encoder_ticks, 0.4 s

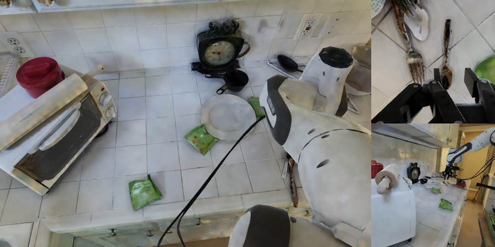R joints -47 17 8 -104 -6 133 17, 529 -435 73, 14 -16 -98, 78 63 1, 37. Camera 171 33 763, 52 -13 -84, -24 -97 0
1519,2236,2142,866,1985,3558,2237,37

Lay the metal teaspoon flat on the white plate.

1518,2264,2139,858,1979,3595,2238,30
